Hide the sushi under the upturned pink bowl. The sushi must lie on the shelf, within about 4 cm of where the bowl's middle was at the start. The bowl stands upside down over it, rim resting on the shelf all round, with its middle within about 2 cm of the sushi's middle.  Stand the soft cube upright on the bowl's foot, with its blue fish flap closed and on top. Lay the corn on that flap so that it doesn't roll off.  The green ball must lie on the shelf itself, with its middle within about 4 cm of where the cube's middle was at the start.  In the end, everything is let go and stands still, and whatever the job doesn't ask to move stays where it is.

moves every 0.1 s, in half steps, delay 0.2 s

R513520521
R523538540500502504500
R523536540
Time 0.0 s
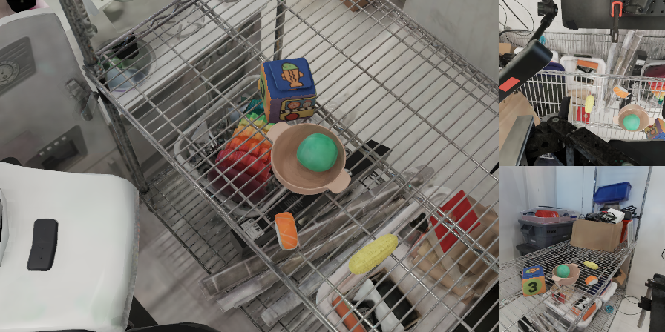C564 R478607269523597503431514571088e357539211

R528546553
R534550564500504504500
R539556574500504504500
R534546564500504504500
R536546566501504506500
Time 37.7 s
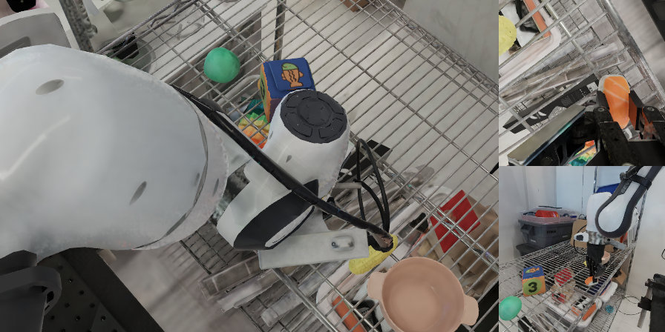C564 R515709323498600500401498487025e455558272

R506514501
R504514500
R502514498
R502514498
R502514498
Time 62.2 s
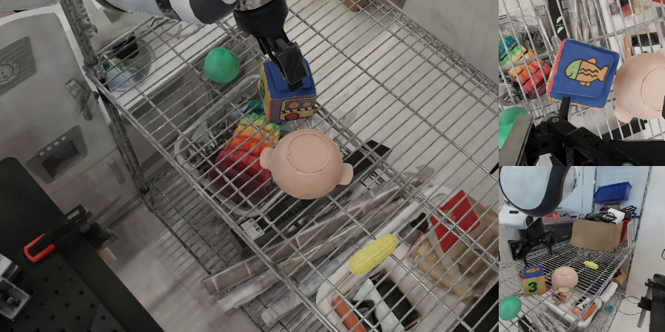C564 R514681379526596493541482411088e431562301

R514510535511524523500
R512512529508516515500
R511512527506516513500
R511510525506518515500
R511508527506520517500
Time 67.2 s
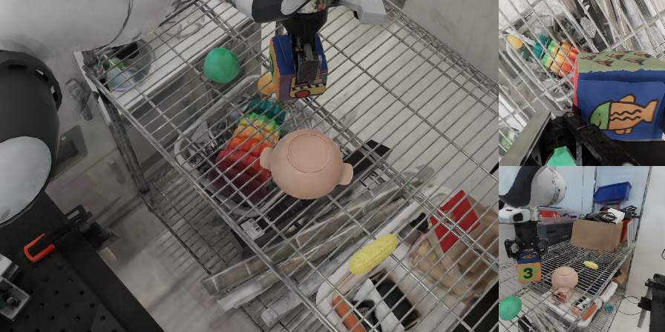C564 R519689388502600503515503401069e444579301

R477490477495498505490
R483490480
R490494485
R495500491
R500504496
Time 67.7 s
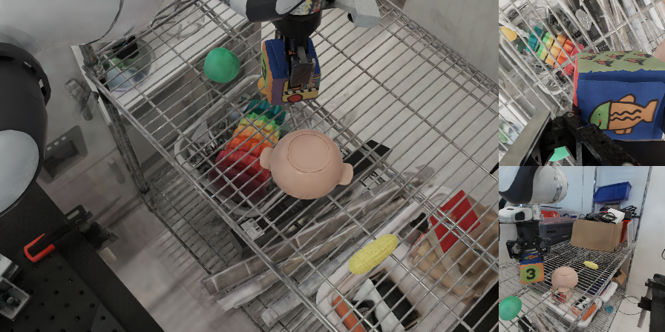C564 R516688385500600501516501401069e443576301

R502506500
R504506503
R507504505
R507502505
R507502505
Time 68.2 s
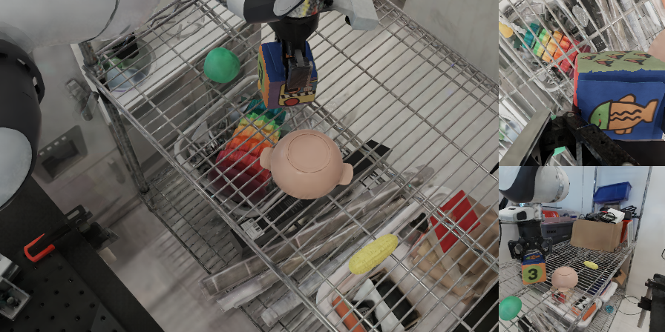C564 R515688383499600500516500401069e443574300

R507502505
R507502505
R507502505
R514494482500512498490
R521486459500522498490
R526478434500536498490
R524470417502544500490
R514470428502538500490
R509468420502540502490
R506466417502542502490
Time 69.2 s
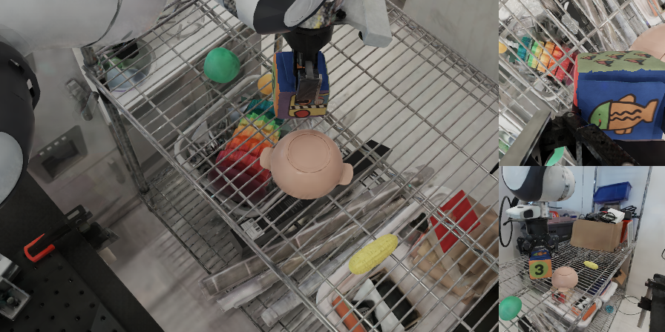C564 R521686376500600499503499400069e443572298

R502472431504536500490
R501474427504538500490
R500478430504538500490
R500480434502536500490
R496498450502528500490
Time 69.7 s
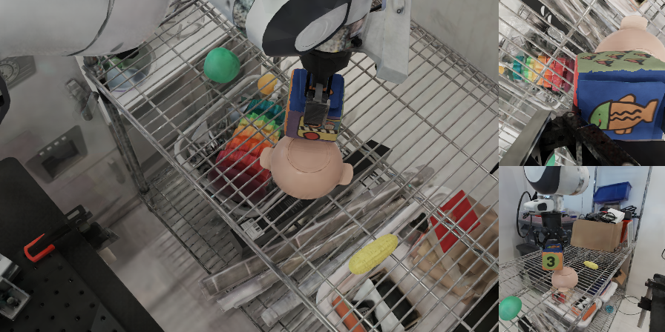C564 R525681363500600499483499401069e442564294

R494514466504520500490
R489524479504514500490
R490522487504512500490
R491520491502510500490
R491518495504508500490
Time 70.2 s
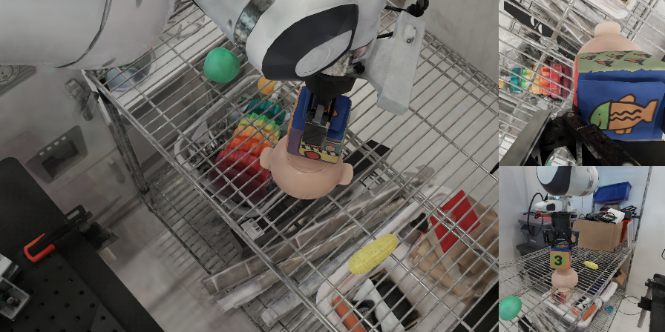C564 R526682356500600499472499404069e442561291

R493520495504508500490
R491522495504508500490
R492524497502506500490
R494522499502506500490
R496518500504506500490
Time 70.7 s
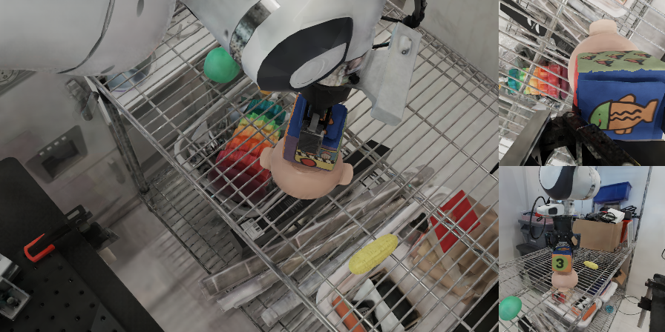C564 R525685354499600499471499404069e442561291

R496512502504506498490
R497510504504506500490
R497508504504506500490
R497506504504506500490
R496506502
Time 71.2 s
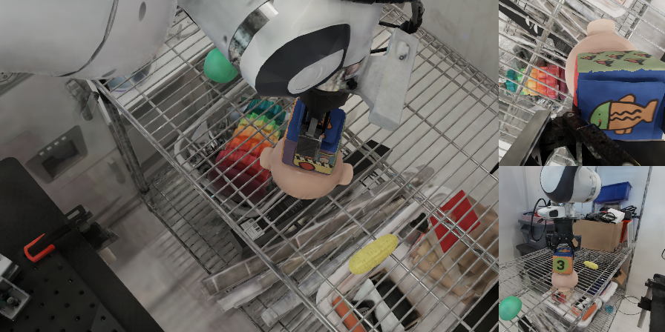C564 R524686354499600499470499405069e442561292

R496504502
hold
hold
hold
hold
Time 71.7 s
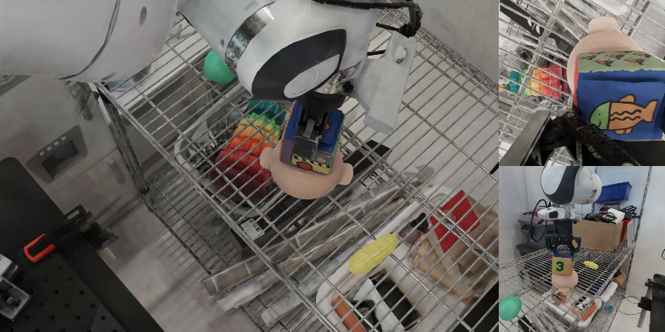C564 R524688354500600500468500405069e442561292

hold
hold
hold
R500498500500500500515
R500498500500500500515
R500498500500500500515
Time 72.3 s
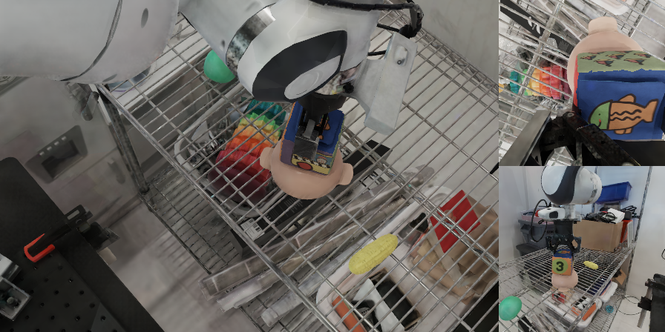C564 R524688354500600500468500405069e443561291

R500498500500500500509
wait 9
R493484493
R489470489
R478438501498506500500
R469410514498510500500
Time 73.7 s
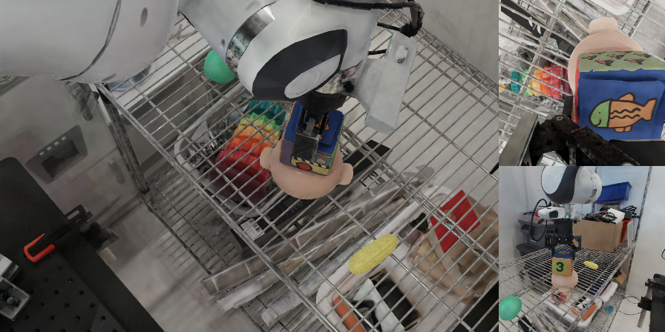C564 R524687355500600501468501405083e442560291

R452432534496520500500
R439466550496528500500
R432502556494532501500
R450520534492524501500
R456528535492526501500
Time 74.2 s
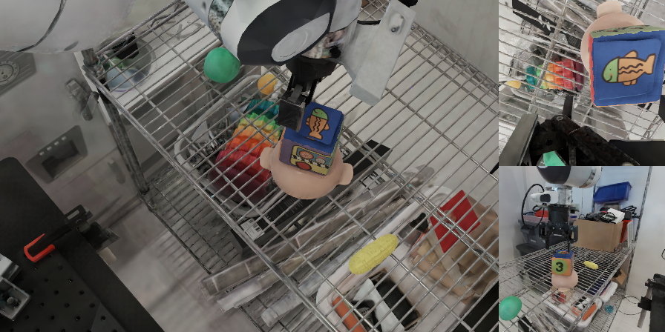C564 R519676362500600504458503410083e438555290

R463532543494530501500
R460536555494534501500
R473530547494526499500
R472530556494526499500
R471530564496530498500
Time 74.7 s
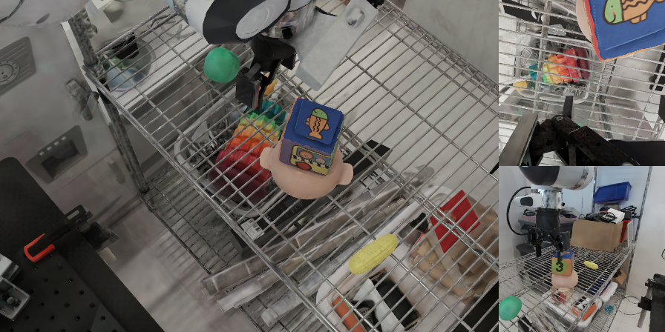C564 R507679370499600502442501419083e434556294

R466534573496534498500
R479528557494524497500
R477530559494526497500
R473532564494528497500e491552539
R468534568494532499500e491554541
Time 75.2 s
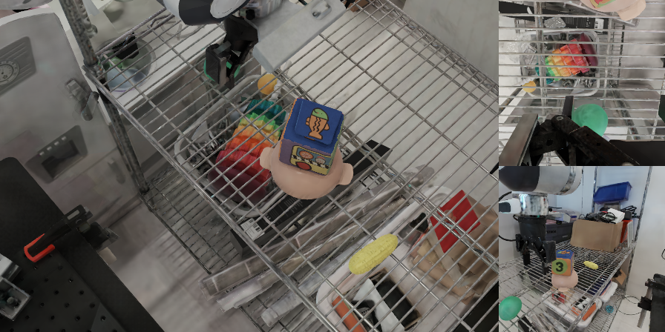C564 R499683381499600503428501431083e430560300

R475530557494524499500
R478528551494520499500
R483526544494518499500
R485524540494518499500
R486522538494514499500
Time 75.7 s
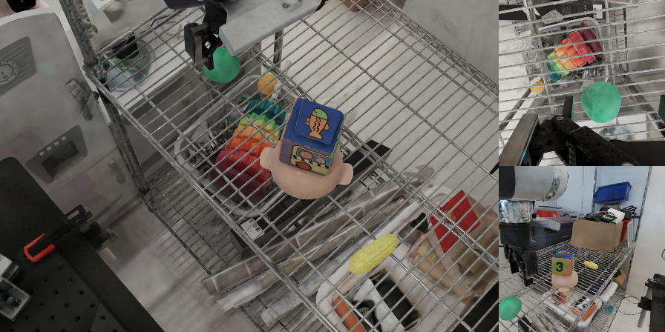C564 R493686391499600503417501444083e428565304

R488522534494512499500
R489520529494510499500
R493518525494508499500
R493518523494508499500
R494516521494506499500
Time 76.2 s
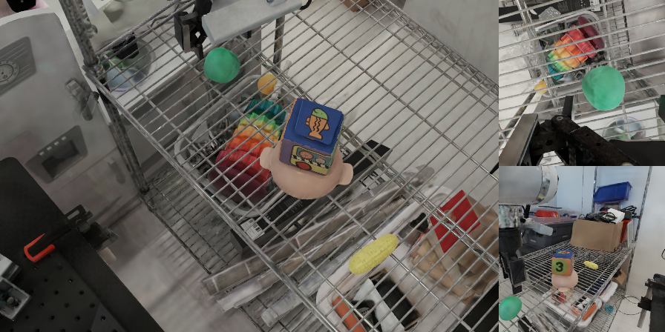C564 R489688396500600503412501452083e427569307

R494516521494506499500
R496516517494504499500
R499514512494502499500
R503514508494500499500
R505512505494500499500
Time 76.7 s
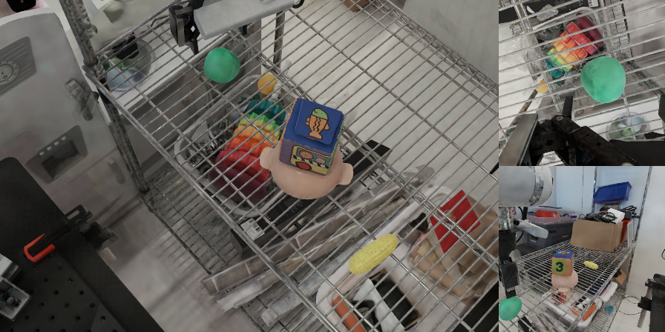C564 R487689399499600503411501455083e426571308

R505512505494500499500
R504510503494500499500
R505510505
R503506506
R501504506
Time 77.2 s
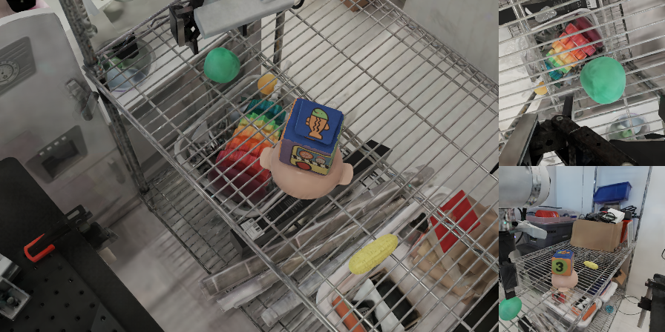C564 R487690399499600501410500456083e426572309

hold
hold
R502496496
R502498496
R500498496
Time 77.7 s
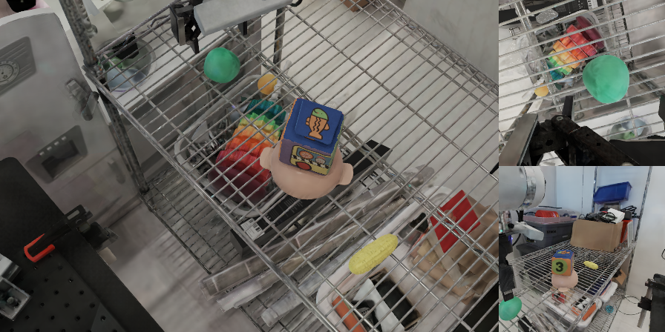C564 R488691400500600500410500455083e426575310

R498498496
R498498496
R498498496
R498498496
R498498496
R502528502
R505558505
R507566507
R509582511
R512582519
R513578523506498497500
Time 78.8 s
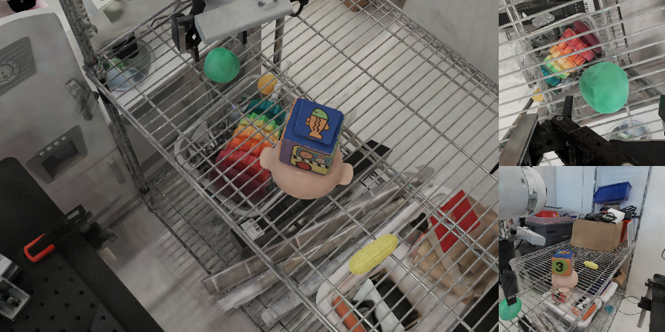C564 R487696398499600498410498456083e426577311

R513566525508498497500
R513546527508498497460
R513526527508500497460
R511512527508500499460
R511506525508500499460
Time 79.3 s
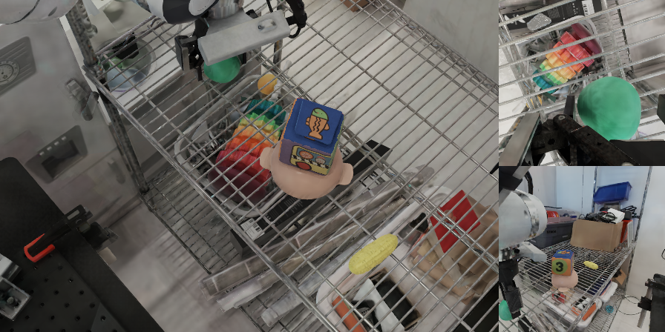C564 R487707397499600496410498456075e428584313

R509506521508500499460
R508510519508500499460
R508510515506500499460
R505510511504498500460
R503506506502498498460
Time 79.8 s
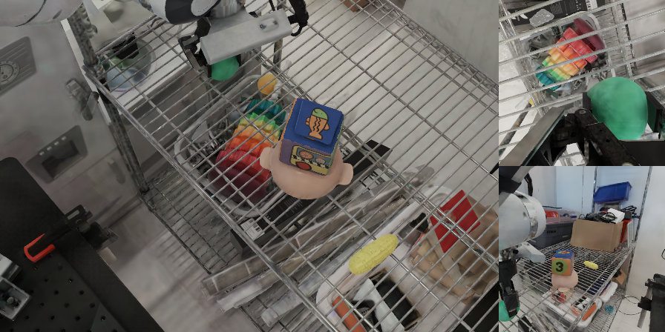C564 R488708400499600499410499456052e428586313

R502502504
hold
hold
hold
hold
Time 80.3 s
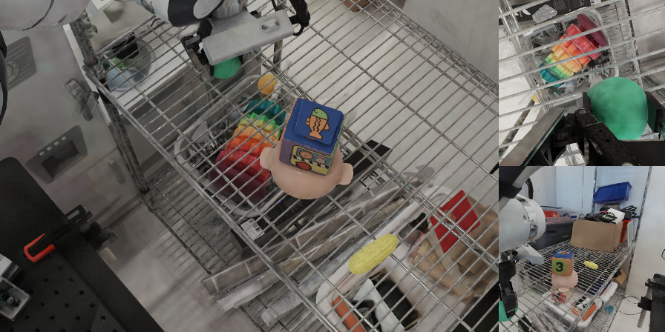C564 R489708401500600501410500456052e429587313

hold
R493476489
R487450479
R487450477
R487454475
R491464473
R493474473
R493480475
R493482477
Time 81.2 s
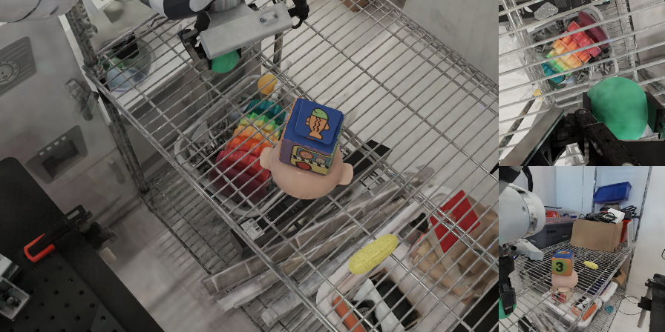C564 R488704401500600502410501456052e428584312

R493484477
R495490478
R498498482
R499504488
R502506496
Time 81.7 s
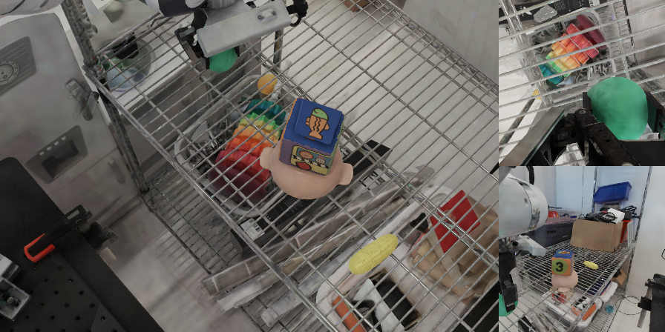C564 R487701399500600501411501455052e427580312

R502506500
R502504504
R503502506
R503502506
R503502506
R503502506
R503502506
R503502506
R503502506
R503502506
R502502504
R502504504
R502504502
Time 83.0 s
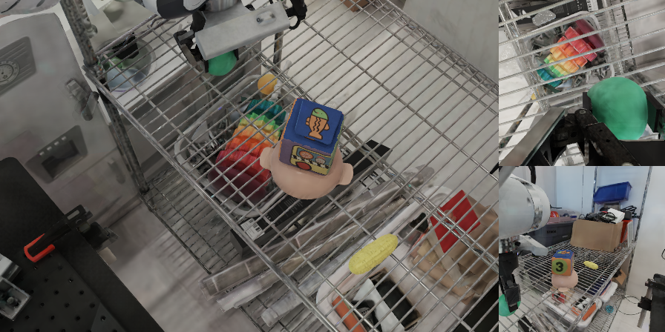C564 R487702398500600500411500455052e427579312

R502504500
hold
hold
hold
hold
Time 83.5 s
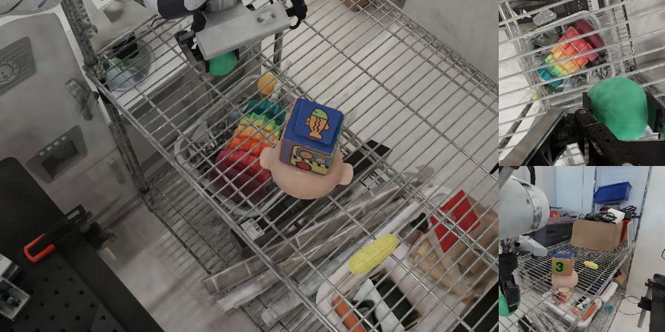C564 R488702398501600500411501455052e427580312

hold
R527500491500514502490
R556500481500526502490
R556500481500526502490
R566500478500534504490
R570500480501538506490
R568500482501540506490
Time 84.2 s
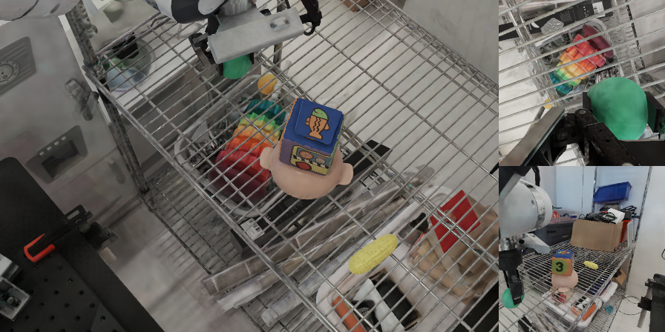C564 R495702396503600500408503462052e429581311

R571502484503542506490
R567504486503540506490
R557506487503536508490
R547506492503532508490
R528504499503524508490
